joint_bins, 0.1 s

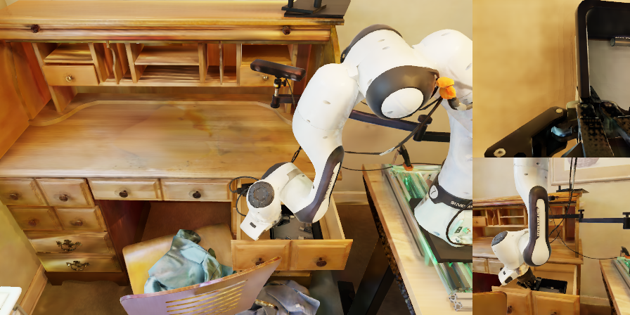R joints 11 50 -14 -120 -40 155 -53, 468 -87 -126, -15 -43 -89, -98 -2 17, 4. Camera 557 660 788, 3 -77 -63, -100 -4 0

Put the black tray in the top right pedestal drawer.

128 128 128 128 128 128 128 85
